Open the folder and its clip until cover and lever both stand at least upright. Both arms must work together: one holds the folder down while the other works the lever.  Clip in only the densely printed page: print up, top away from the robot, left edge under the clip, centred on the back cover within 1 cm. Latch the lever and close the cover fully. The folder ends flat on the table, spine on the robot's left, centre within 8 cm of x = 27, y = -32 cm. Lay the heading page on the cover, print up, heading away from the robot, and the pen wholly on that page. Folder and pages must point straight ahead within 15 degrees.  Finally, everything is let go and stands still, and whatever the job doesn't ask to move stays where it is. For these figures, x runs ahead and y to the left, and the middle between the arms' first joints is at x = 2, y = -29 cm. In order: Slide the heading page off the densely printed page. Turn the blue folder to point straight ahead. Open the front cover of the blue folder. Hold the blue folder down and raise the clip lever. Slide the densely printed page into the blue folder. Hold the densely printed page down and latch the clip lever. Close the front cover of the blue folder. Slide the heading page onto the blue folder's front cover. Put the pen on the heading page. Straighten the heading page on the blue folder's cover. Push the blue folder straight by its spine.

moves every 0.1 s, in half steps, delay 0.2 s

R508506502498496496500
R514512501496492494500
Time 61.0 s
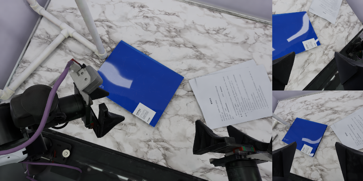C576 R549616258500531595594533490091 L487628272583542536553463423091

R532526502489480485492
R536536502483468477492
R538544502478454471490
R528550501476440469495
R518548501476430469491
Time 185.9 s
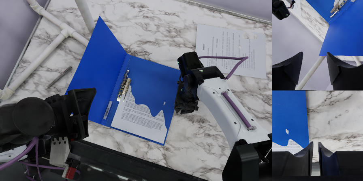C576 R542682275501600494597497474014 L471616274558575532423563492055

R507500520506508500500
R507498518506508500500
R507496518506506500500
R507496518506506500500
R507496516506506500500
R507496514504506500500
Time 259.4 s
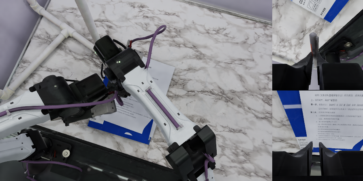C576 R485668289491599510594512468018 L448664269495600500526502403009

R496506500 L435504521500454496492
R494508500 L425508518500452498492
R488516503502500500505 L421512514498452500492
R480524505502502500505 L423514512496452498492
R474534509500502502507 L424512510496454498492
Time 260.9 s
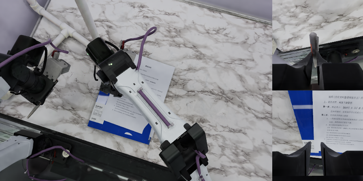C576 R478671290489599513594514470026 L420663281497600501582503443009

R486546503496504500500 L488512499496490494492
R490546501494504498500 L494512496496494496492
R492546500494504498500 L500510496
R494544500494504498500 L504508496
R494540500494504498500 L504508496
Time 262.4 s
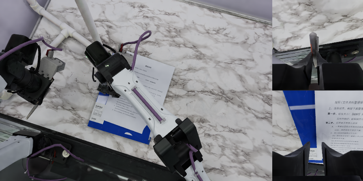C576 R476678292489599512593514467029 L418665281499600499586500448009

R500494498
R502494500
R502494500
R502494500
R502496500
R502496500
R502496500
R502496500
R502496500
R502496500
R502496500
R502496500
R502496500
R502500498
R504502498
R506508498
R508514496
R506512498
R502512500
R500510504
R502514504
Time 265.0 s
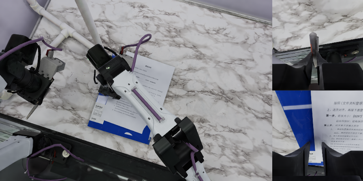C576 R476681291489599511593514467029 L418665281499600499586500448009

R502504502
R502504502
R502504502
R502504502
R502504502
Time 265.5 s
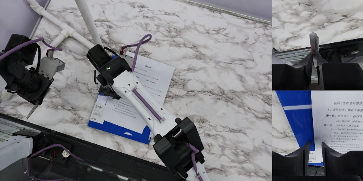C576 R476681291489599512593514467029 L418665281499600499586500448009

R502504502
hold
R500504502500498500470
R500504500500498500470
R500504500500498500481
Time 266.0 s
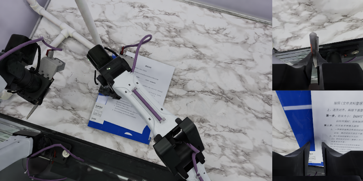C576 R476681291489599512593515467019 L418665281499600499586500448009

R502504498498498498492
R502502498498498498492
R502502498498498498492
hold
R502500498
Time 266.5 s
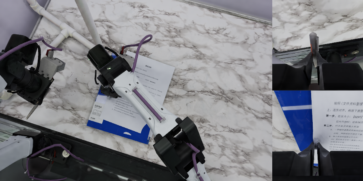C576 R476682291488599512593515467009 L418665281499600499586500448009

R502492498
R502484498
R502484500
R502490498
hold
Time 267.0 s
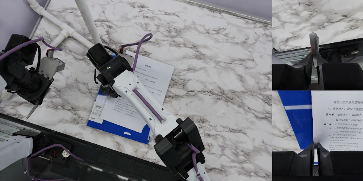C576 R476680291488599512593515468009 L418665281499600499586500448009

hold
hold
hold
hold
R500504500
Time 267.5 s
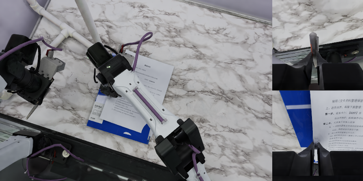C576 R476678291489599512594515468009 L418665281499600499586500448009

R500506500
R500508500
R500508500
R500508500
R500508500
R500506500
R500504500
hold
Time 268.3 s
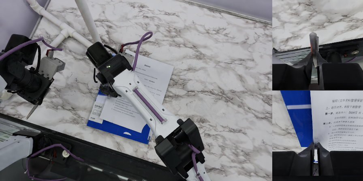C576 R476679291489599512594515468009 L418665281499600499586500448009

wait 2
R496498498
R492498496
R486498491
R477500485500498500492
R471502477
R464502472498496500492
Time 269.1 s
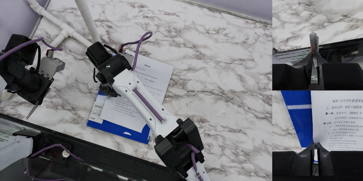C576 R476678291488599512593515468009 L418665281499600499586500448009

R462502470
R464502472
R471504475498498500492
R475506475
R481506479
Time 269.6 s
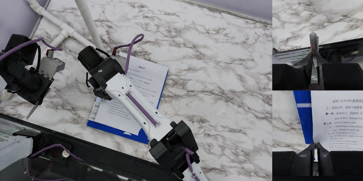C576 R470678288487599512594516470009 L418665281499600499586500448009

R485506483
R489504487498500500514
R491504490498500500510
R491504490498500500509
R491504490
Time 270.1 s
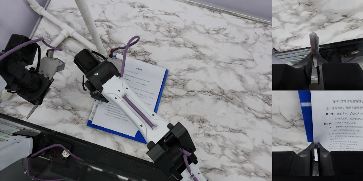C576 R468679286487599511594515471014 L418665281499600499586500448009

R491504490
R494500492
R496500496
hold
R502498502
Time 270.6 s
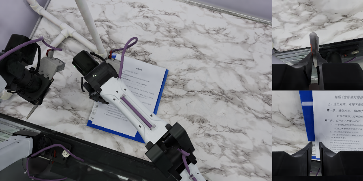C576 R467679285487599510594515471019 L418665281499600499586500448009

R502496502
R504488500
R506478498
R510464495
R514450491
R533438482502500498500
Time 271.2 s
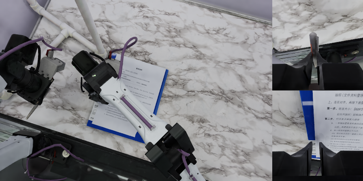C576 R468678284488599510595515471019 L418665281499600499586500448009

R555428471
R555428473
R567422475508498502500
R571426482512496503500
R589444475510496499500
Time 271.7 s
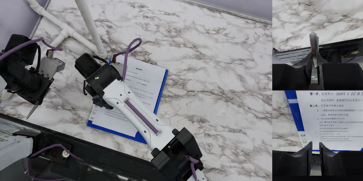C576 R473672278490599507595511470019 L418665281499600499586500448009

R569454488512496499500
R568458494514494501500 L504500500
R574462496514492499500 L506500500500502500492
R591468485512492497500 L508498500500504500492
R576466492512492497500 L508498500
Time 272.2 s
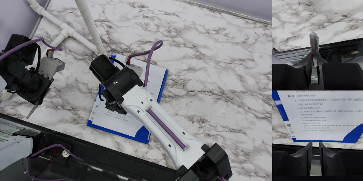C576 R487667273492599506595509470019 L418665281499600499586500448009

R578464498514492499500 L520496497500510500492
R582468496514492497500 L534494494500518500492
R597476483512490495500 L546492494500522500492
R579476488512492495500 L538492494500518500492
R582472492514492497500 L542490492500518502492
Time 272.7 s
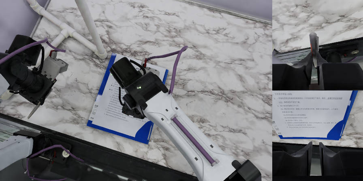C576 R501663269494600506595508471019 L421665281499600499582500442009

R584474492514490495500 L550488491500522502492
R597480481510490493500 L562484489500528502492
R581480486510490493500 L550484493500522502492
R585480486510492493500 L550482495500520502492
R589482481510490491500 L552482495498522502492
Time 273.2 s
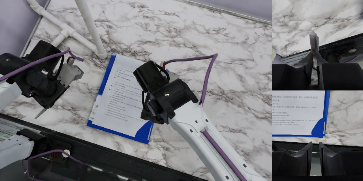C576 R515659266494599509596508472019 L431664279499600500571501429009

R601486471506490492500 L560482493498526502492
R585484476506490492500 L550484493498522502492
R587484475506490492500 L550486493498522502492
R589486471505488490500 L552486493498524504492
R600490463503488490500 L564484493498528504492
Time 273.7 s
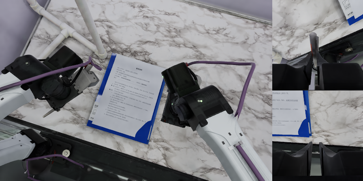C576 R529656264496599512596508473019 L439663278498600500559501419009

R586488467503490490500 L554486493498524502492
R586488467503488490500 L550490497498522502492
R586490465501486490500 L550494499498524504492
R598492461499486490500 L562498501498530504492
R584492466500490492500 L554498499500526502492
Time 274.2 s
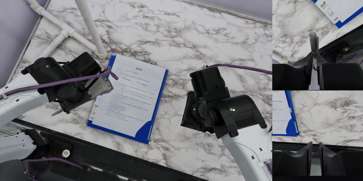C576 R543654261498599514597506475019 L449662277497600500546501411009

R580492464500488492500 L554500503500528502492
R580492462500486492500 L559502509502530500492
R590492457500486492500 L571504514502536500492
R574494462500488494500 L559506511502530500492
R568494462500484494500 L569508512502536500492
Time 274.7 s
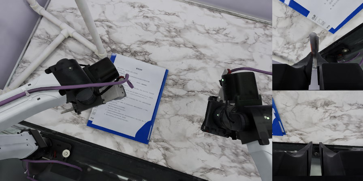C576 R557651257501599515597503475019 L457663276494600499533501405009

R564496463498482494500 L581510514502542500492
R554498467498486496500 L577508512502538498492
R541500472498488496500 L581514512502540500492
R519500477500488498500 L581516512502540500492
R507500482500488498500 L575512512502534500492
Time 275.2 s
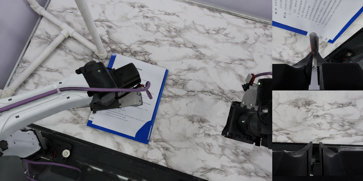C576 R571650253503599515597500476019 L469665278493600499513500401009

R505500484500492498500 L579520510502528500492
R503502486500492498500 L571520508502520500492
R503502486502494498500 L573520508502516498492
R505502486 L566520507502514498492
R503502488 L546512502502512498492
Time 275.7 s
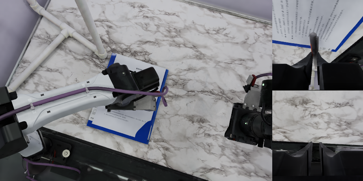C576 R572649252504599514598499480019 L482670280492600501498500400009

R504502494 L540508502502510498492
L538506500502508498492
L540508502500508498492
L538510500500508500492
R500500504 L534510498500506500492
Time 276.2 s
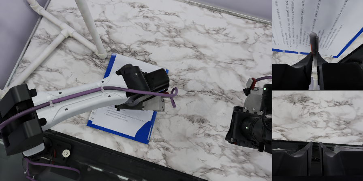C576 R572649250504599515598499482019 L487672281493600501496501400009

R500500504 L532508496500506500492
R500500504 L530506494500506498492
R500500504 L528506495
R500500504 L526504495
L524504495
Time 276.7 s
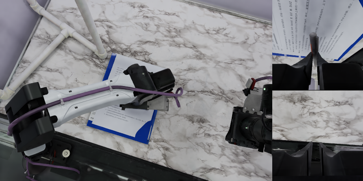C576 R572649250504599515598499482019 L491674281493600501495501400009

L522502495
L518502493
L518502493
L518502493
L516502495
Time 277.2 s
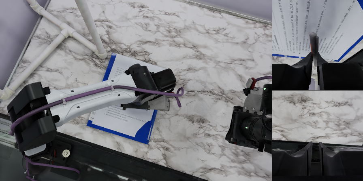C576 R573649251504599515598499482019 L492674281493600501495501400009

L510502497
hold
hold
hold
L500502502
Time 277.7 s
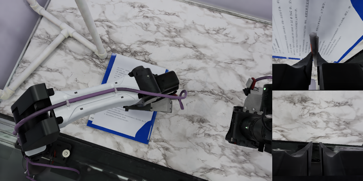C576 R573649251504599515598499482019 L494674281493600501493501400009

L502506504
L504516506502500502492
L506526508
L507530510
L507530510
L504526508
L500524506
L496522504
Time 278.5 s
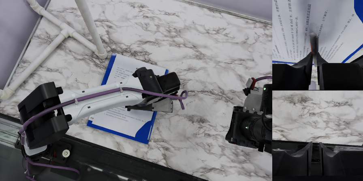C576 R573649251504599515598499482019 L495679281493600501493501400009

L490524503
L486522499
L484520499498500506492
L480520497498500508517
L478518497498500508517
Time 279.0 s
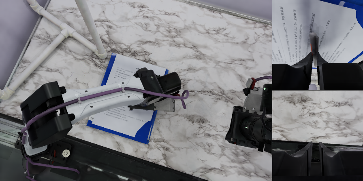C576 R573650251504599515598499482019 L498681282496600503493502400009

L480516495498500508515
L480514497498500506500
L482512497498500506500
L486508497
L494502498
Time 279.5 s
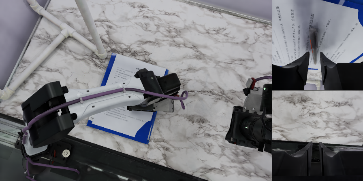C576 R573650251504599515598499482019 L496683282493600502493502400025

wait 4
L500492500
L500484500
L500466500
L500446500
L488434507500502492511
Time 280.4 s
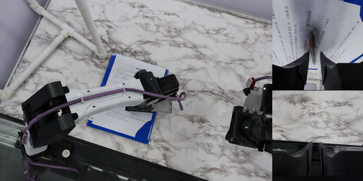C576 R573650251504599515598499482019 L495683282492600502493501400025

L479426513499504482511
L455432522496508470522
L430444532494510462515
L443464529494510464511
L454476530494512460516
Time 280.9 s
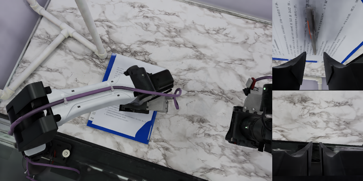C576 R573650251504599515598499482019 L487675283497600500490500400049

L462486530494518454515
L465490524492518458510
L460492534494516454515
L472494538495520450514
L475502529496520454510
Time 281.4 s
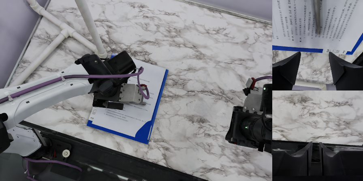C576 R573650251504599515598499482019 L473674288513599495487497401067

L483506527496518458513
L497504524500518460512
L503506520500518464509
L503502518500514468500
L507496518500512470500
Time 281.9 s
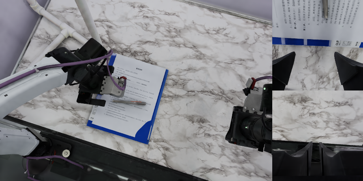C576 R573650251504599515598499482019 L463678293531594489480495402090

L511494515501510474500
L509494512501508476500
L508498508499508478500
L504500508497506480500
L504500508497504480500
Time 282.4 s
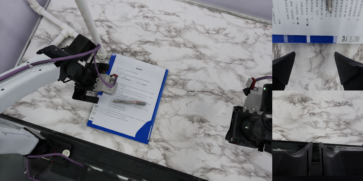C576 R573650251504599515598499482019 L461680296539591488475498403090

L508498506497504482500
L510500499497502486500
L512498497495502488500
L512498497495502490500
L512496499495500490500
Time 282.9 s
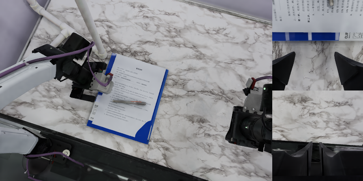C576 R573650251504599515598499482019 L460680297543589487473500404090

L512496499495500490500
L510494499498500492500
L508494502498500494500
L506496502
L504496504
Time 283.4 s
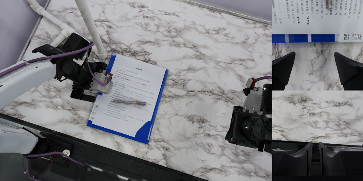C576 R573650251504599515598499482019 L461680296546588485472498404090

L502496504
L500496506
L500496506
L500496504
L502496504
L502496504
L502496504
L500498504
hold
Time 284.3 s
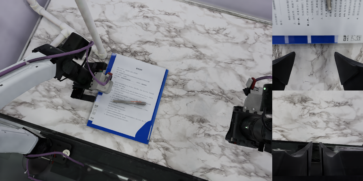C576 R573650251504599515598499482019 L462680297547587485472499404090

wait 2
L500504500
L502506498
L506512498
L508516496
L512520495
L514524493
L515522487
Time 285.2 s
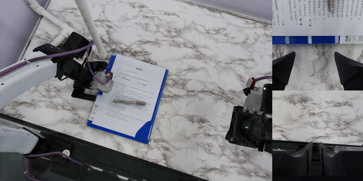C576 R573650251504599515598499482019 L462680298547587486472499404090

L515522483
L515518479
L515518479
L517518477496496504500
L519518477496496504500
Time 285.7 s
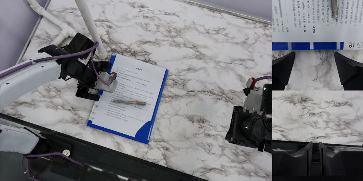C576 R573650251504599515598499482019 L467681298548586487471501404090

L521518477496496504500
L525518477496498504500
L527516477496498504500
L527516479
L529516480
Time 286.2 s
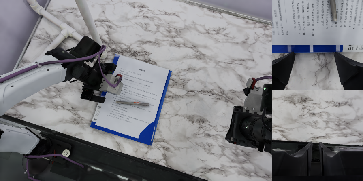C576 R573650251504599515598499482019 L471682296548586486472500404090

L529516480
L527516483
L525516483
L521516487
L517516487
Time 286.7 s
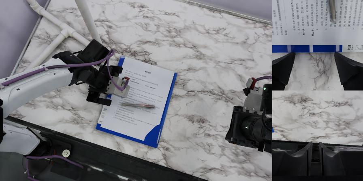C576 R573650251504599515598499482019 L476682294548586486472500404090

L509516489
L503514490
L492510494
L482504497
L468490498498492506500
